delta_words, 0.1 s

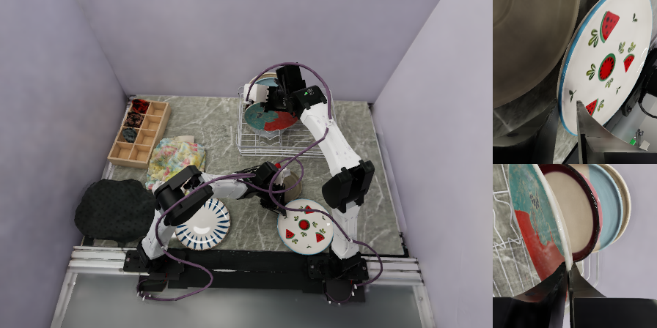R 111 718 631, -37 71 60, 6 -63 78, 6. L 147 958 316, 71 69 -10, 62 -69 -38, 21. Camera 985, 1 88 47, 100 -2 0

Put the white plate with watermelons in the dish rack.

R right 2 up 1 near 15 tipaway 5 cw 3 tipleft 1 close 6 L right 3 down 21 near 1 ccw 1 tipleft 1 close 5
